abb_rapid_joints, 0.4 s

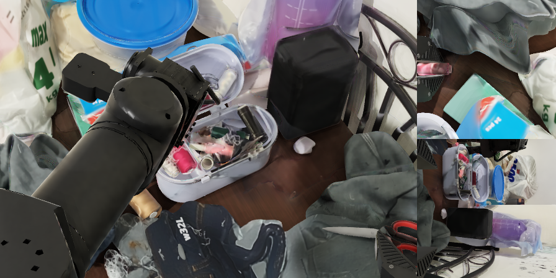R joints 50 -10 -5 -148 -10 16 3, 376 -228 145, 96 15 -24, 16 -99 1, 108. L joints -78 1 -92 -38 152 0 78, 621 70 20, 14 23 -96, 72 -69 -7, 19. Camera 95 123 782, 57 -20 -79, -32 -95 0
T_ROB_R: MoveAbsJ [49.8,-10.1,-5.2,-147.6,-9.9,15.8,2.6], vmax, fine, tool0;
T_ROB_R: g_MoveTo 107.8;
T_ROB_L: MoveAbsJ [-77.5,0.6,-92.0,-37.5,152.4,0.5,77.9], vmax, fine, tool0;
T_ROB_L: g_MoveTo 18.6;

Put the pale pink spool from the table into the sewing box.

T_ROB_L: MoveAbsJ [-78.9,3.0,-91.3,-42.8,152.6,-1.4,80.6], vmax, fine, tool0;
T_ROB_L: g_MoveTo 11.2;
